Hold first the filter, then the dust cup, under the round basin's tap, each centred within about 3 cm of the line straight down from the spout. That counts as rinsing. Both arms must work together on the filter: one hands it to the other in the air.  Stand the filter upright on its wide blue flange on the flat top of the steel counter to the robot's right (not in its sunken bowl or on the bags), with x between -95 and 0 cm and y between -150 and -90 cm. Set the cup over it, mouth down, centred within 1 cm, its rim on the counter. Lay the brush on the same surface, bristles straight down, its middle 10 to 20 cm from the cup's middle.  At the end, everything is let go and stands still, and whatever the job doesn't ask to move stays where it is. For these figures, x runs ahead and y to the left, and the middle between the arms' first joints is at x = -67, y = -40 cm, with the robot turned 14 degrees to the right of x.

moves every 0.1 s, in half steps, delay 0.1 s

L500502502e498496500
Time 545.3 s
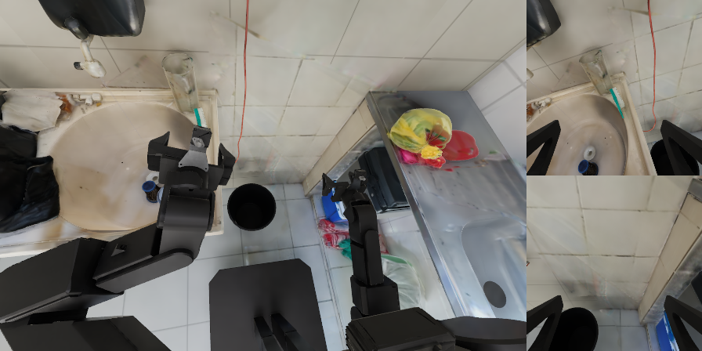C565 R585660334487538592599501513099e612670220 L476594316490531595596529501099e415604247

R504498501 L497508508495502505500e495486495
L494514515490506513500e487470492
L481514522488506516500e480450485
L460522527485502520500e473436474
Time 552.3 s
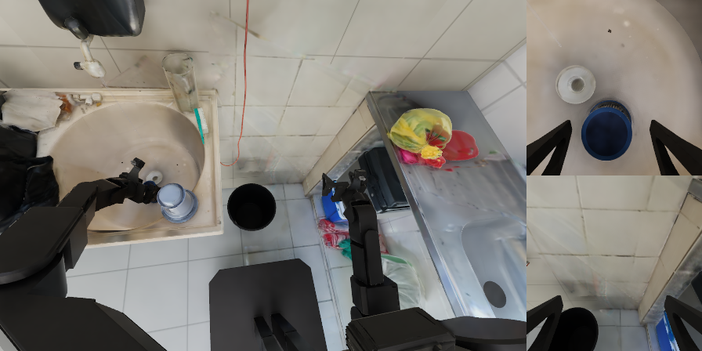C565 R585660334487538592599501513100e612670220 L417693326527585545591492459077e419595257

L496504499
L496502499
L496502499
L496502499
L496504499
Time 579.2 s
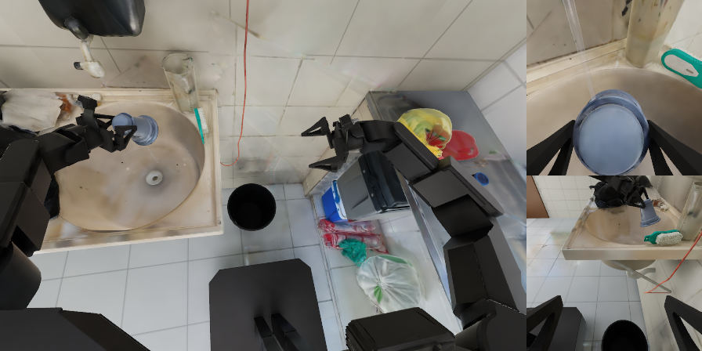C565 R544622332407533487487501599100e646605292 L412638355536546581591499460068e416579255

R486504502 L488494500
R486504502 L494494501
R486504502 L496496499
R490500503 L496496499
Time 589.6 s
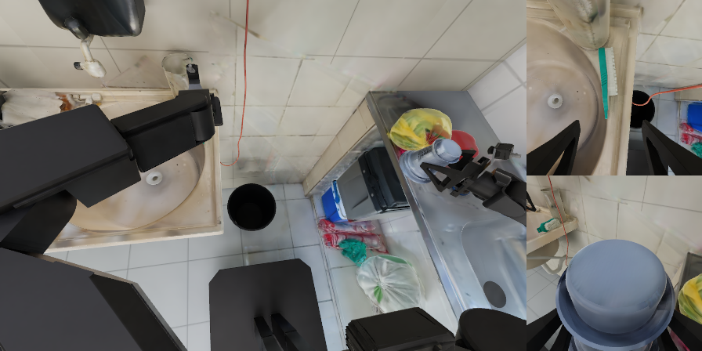C565 R625606324441533574578502562069e681557226 L470625355486586549597501525061e436556274

R647530500494544497490 L494512513500488498500
R657532506495548495490 L501502508
R657530504495548495490 L500504502
R655528502497546495490 L500506502
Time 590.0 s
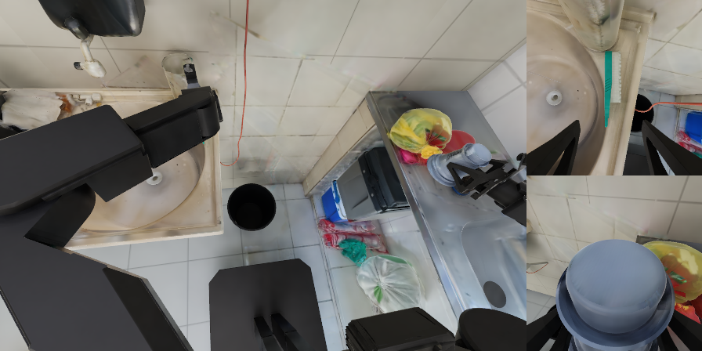C565 R651610325465533587593502537069e679550221 L468626357483586548595501532061e438560277

R657526502497546495490 L500506502
R659524502497546495490 L500506502
R651520501499544496490 L500504500e496516501
R641518502498542498490 Le496514501
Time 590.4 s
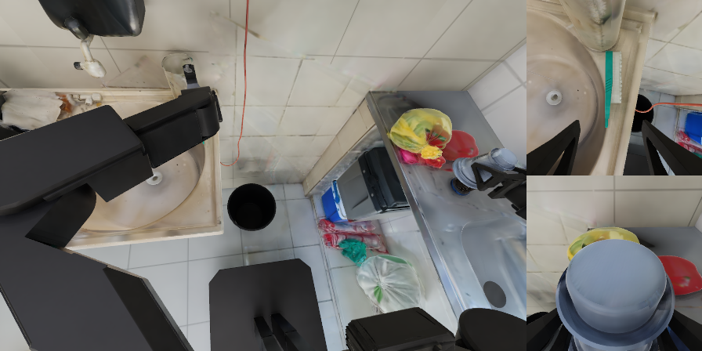C565 R682614326496535594600501504069e679550221 L468626358483586548595501532061e438561277

R607516503498532498490 L502504498
R578516505500524498490 L496502497
R538514503500512502490
R516512500
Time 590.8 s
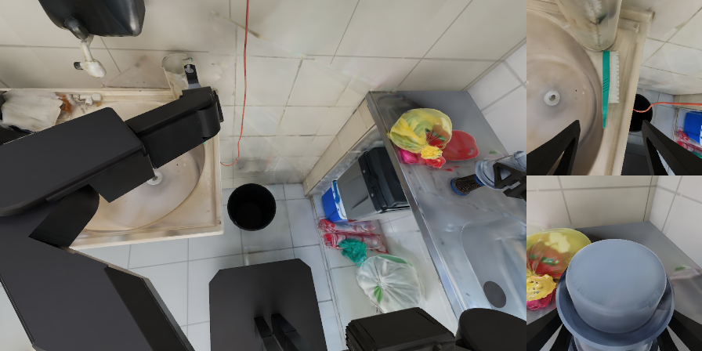C565 R698616327513534593599500487069e680551222 L469627357484586548595500532061e438562277

R506506499
R506506499
R506506499
R506506499
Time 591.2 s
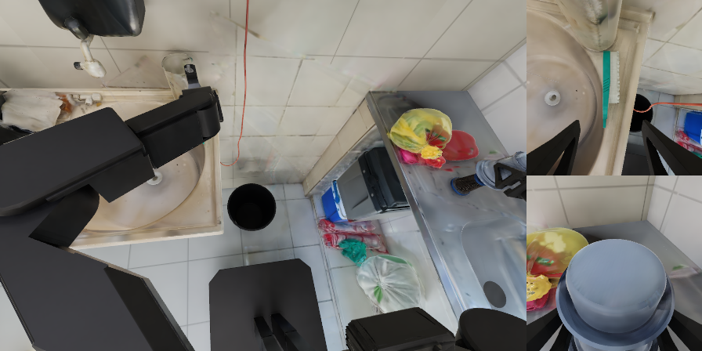C565 R698616327513534593599500487069e680551223 L469627357484586548595500532061e438562277

R502506500
R500504500
hold
hold
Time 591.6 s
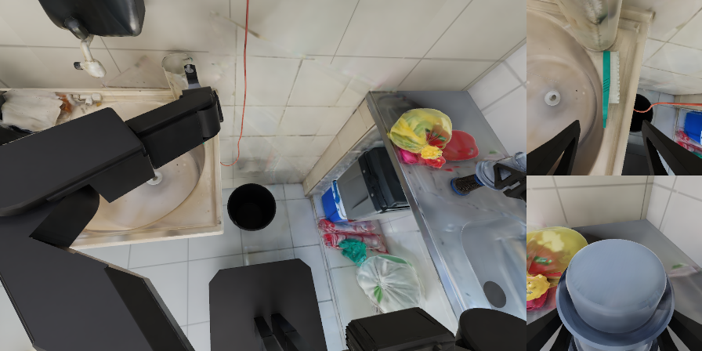C565 R699617327513535593599500486069e680552223 L469627358484586548595500532061e438563277

hold
R500506498 L499510504500500500495
R500512498 L497520508500500500495
R500530498 L492544517
R498544498502500500490 L484558528
R499566496 L485572534
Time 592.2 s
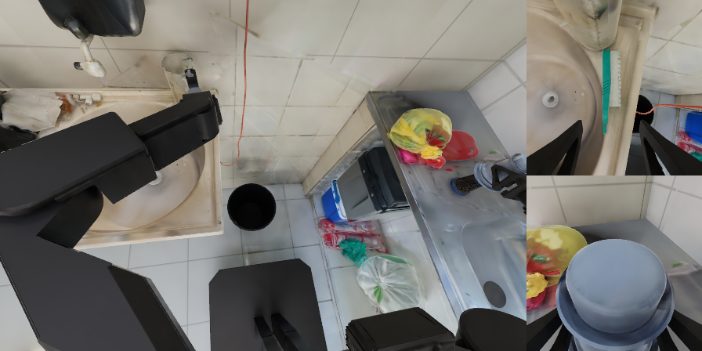C565 R699620327513533593599501486069e680553224 L467632359484586548595500532056e438566278

R497580495 L493576537
R501578496 L493562535
R501574494 L492550529
R503552494 L490528525
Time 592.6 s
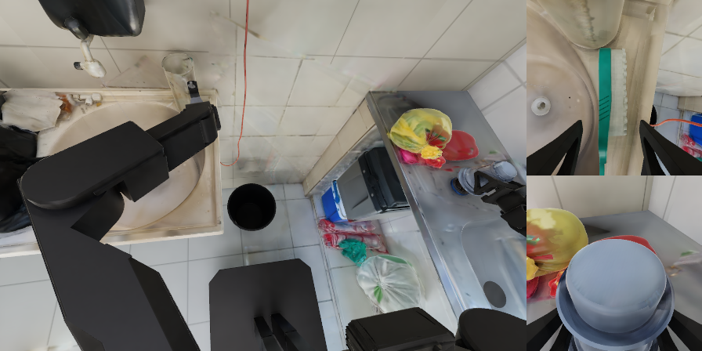C565 R698632327513532594599503486069e682559230 L466646365484587547595500532056e441575282

R503538494 L496520518
R503526494 L500508512
R501522494 L505502509
R501522494 L507498507
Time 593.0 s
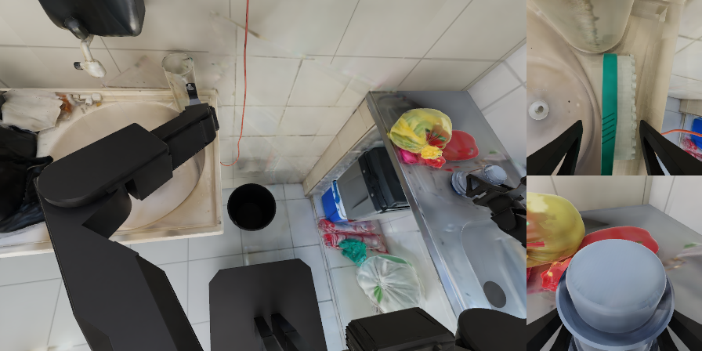C565 R699637327513533594599502485069e682562233 L464650367483587547594500533056e442577283

R499520494 L507498505
R499522494 L507498505
R499522494 L507498505
R499522494 L505500505
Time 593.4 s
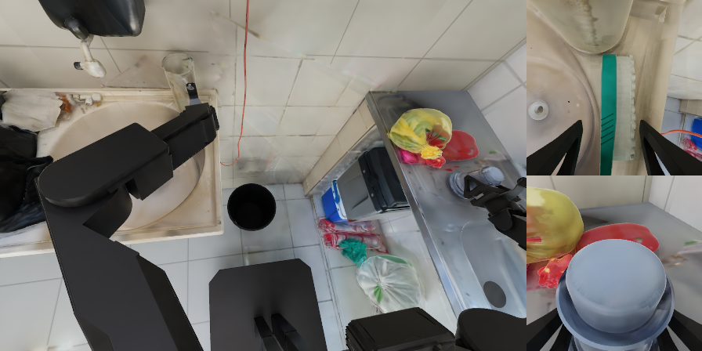C565 R699640327513532594599502485069e682563234 L464650367483586547594500533056e443577283

R499524494 L501498504
R501520494
R499520494
R497518494
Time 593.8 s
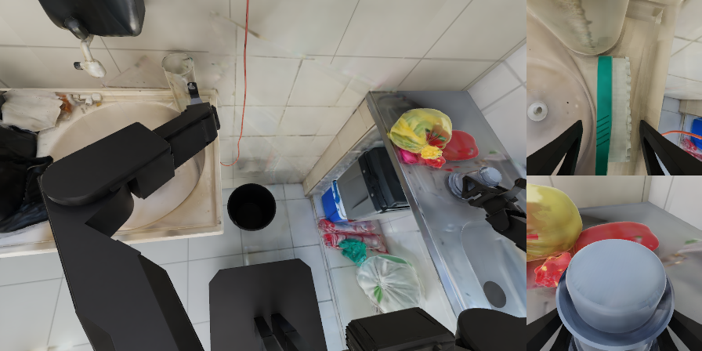C565 R699641327514532594599502485069e682564235 L465650368483586548594500533056e443577284

R495518493
R497512494
R499510494
R499506496
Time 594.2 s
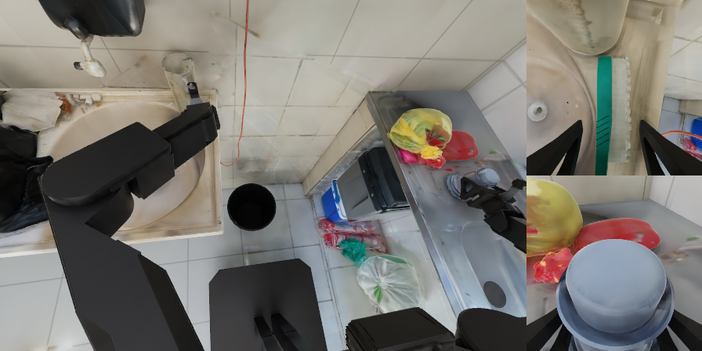C565 R699642326513533593599502485069e682565236 L465650368483586548594500533056e443577284

R498504498
R498504498
R498504498
hold
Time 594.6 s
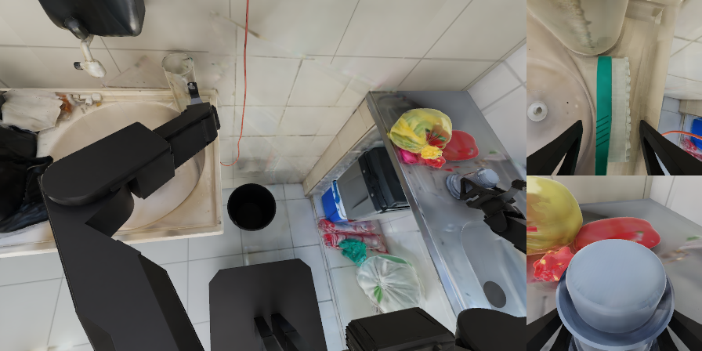C565 R699643326513533593599501485069e682565236 L465650368483586548594500533056e443577284

R498502500500500500532 L500500500500500500460
R498502500500500500532 L500500500500500500460
R498502500500500500524 L500500500500500500469
R498500502500500500506 L500500498500500500487
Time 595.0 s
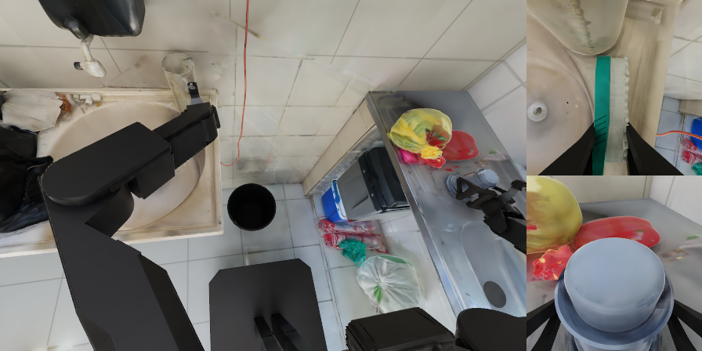C565 R699643326513533593599501485097e682565236 L465650368484586548594500533024e443577284

L500500498500500500488
L500500500500500500488
L500502498500500500488
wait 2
R497494492
R497490481
R494478455 L500492498
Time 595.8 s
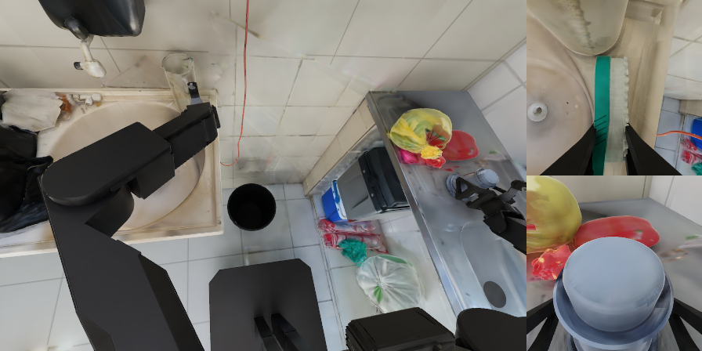C565 R699643326513533593599501485100e682564235 L465650368483586548594500533023e443577284

R497464433 L500484498
R504442414 L501466494
R498434413 L501446492502504502490
R472426425498496500500 L506434485511512508490
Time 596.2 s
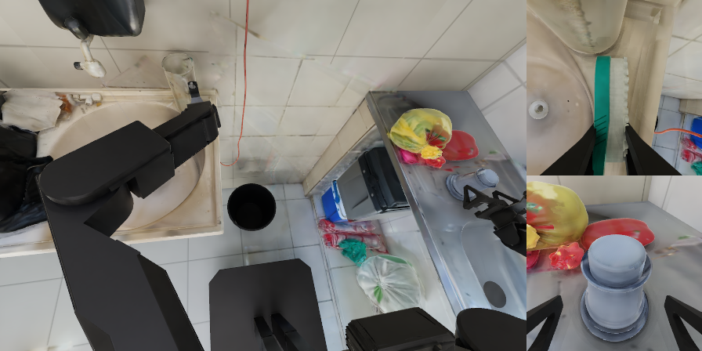C565 R697635313513533594599500486100e680554228 L467645367484586548595500532023e442575283

R452426439496492499500 L500438474516516512490
R417430460494482499500 L502458454520526517490
R392434475494476499500 L511466449525534522490
R373442486494472497500 L523474439525540524490
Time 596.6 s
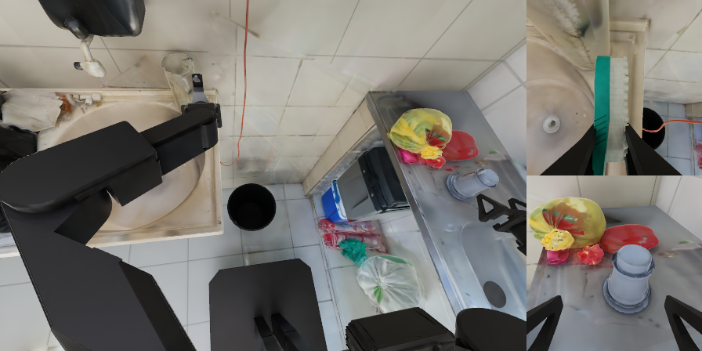C565 R686625305506536593600499494100e676542219 L468636364482577562598508519023e438570279

R366448489492472497500 L527476437527542526490
R362458503492470497500 L527478437527540526490
R363464515494468497500 L527480437527540526490
R364476531494470497500 L532486444527540526490
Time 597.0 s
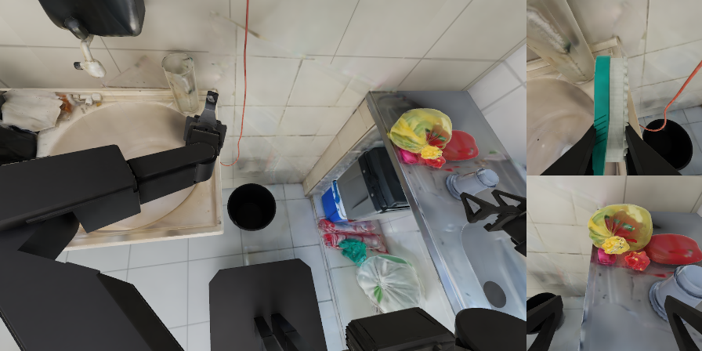C565 R662617305489542590599496514100e673537215 L473630355489557581596526495023e432568273

R363486543494468497500 L535488450527538524490
R349494552494464501500 L542494459527538526490e489512490
R356494550494466501500 L545496466527538526490e491520495
R362490551494468501481 L541508467523534521490
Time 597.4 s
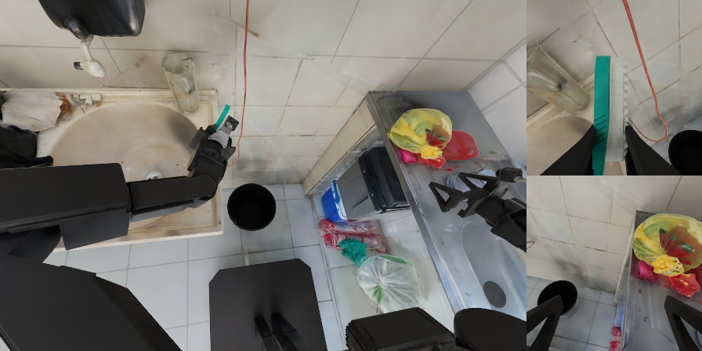C565 R637615314473549583594494534100e677545221 L484625348506534594584549477023e430567272

R362490551496468501481 L539520465523534525490
R360486549498466502490 L547514468524536528490
R361486543496468501500 L556506474524538528490e503522506
R366478532497470504500 L564500477526540528490e501526506
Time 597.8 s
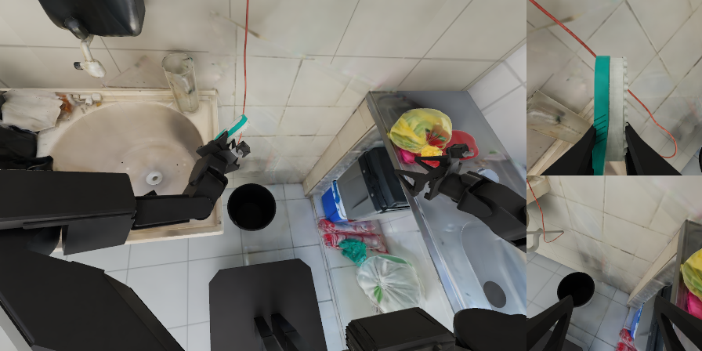C565 R610617323458557571584495555079e682569236 L493625342527517595564570469023e431569273

R367470524499472504500 L543500484529532522490
R374474505498472500500 L534510489528530528490
R366476491498472502500 L544508488526532528490
R366484479494470499500 L550502491529534526490e503516506
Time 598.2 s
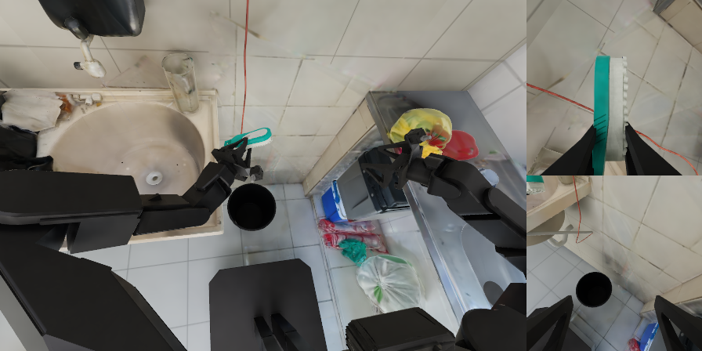C565 R584614326445560558571497570080e676594258 L506623337552504586540587471023e433572275

R359482472494466499500 L548504491531534527490e505514507
R366478473496468499500 L543502494531532525490
R374482474496472499500 L547498493531534527490
R405488483496480497500 L545500494529532526490e509502507
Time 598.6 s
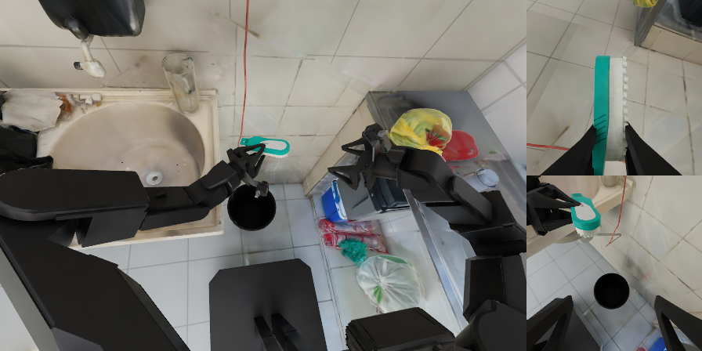C565 R557612320435563542554500584080e661604279 L518623332573498568517597484023e434574276

R430492492496484497500 L538492499527528522490e500504500
R471494504 L519484509519514511490
R493496509 L509500505511508510490
R505498507 L508500503507506505490e495512495
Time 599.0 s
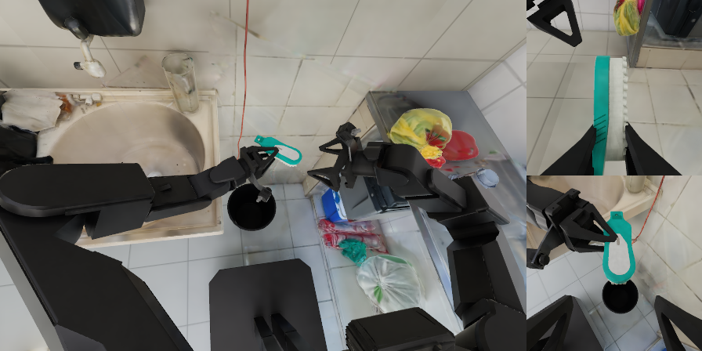C565 R545611318432565535546501589080e650606289 L525623330585500553501600498023e436574278

R505498507 L503498506e493514495
R505498507 L493496509
R505498507 L489502509
R505498505 L489504509
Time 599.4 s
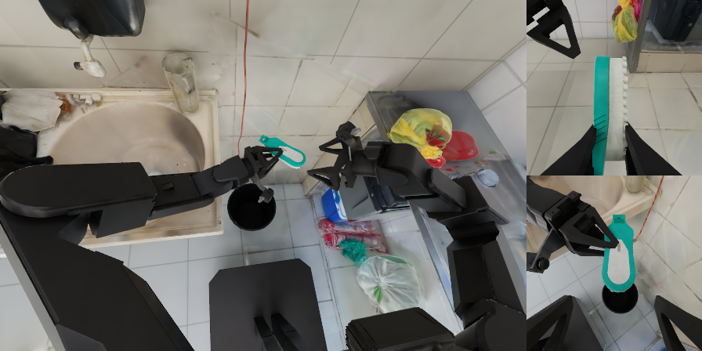C565 R545610318432565535546501589080e650605289 L527622329586500550499600500023e436575278

R506500503 L489504509
L489502505
L492500503
L492498503
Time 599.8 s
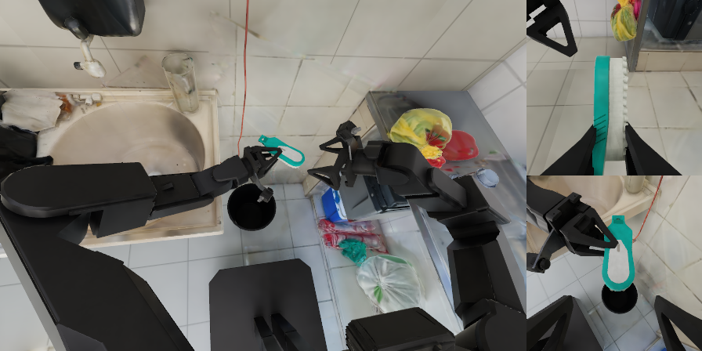C565 R545610318432565535546501589080e650605289 L527623330586500551499600500023e436575278

L495500503
hold
hold
hold
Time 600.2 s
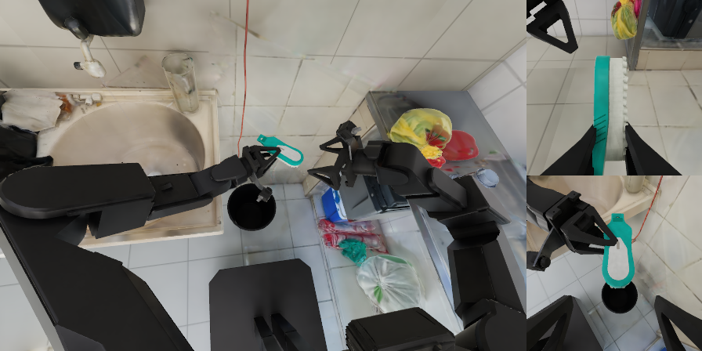C565 R545610318432565535546501589080e650605289 L526623330586500551499600500023e435575277

hold
hold
R493506505500500500496
R486514510
R469528520
